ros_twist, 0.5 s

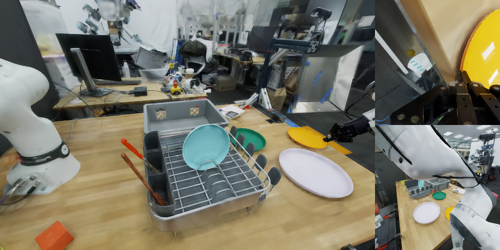R 567 -295 15, 34 55 -76, 40 65 64, 2. Camera 180 578 496, 80 -24 -54, -28 -96 2

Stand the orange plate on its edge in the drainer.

twist: {linear: {x: 0.000, y: 0.002, z: 0.078}, angular: {x: -0.01, y: 0.01, z: 0.01}}
gripper: {position: 0.000}
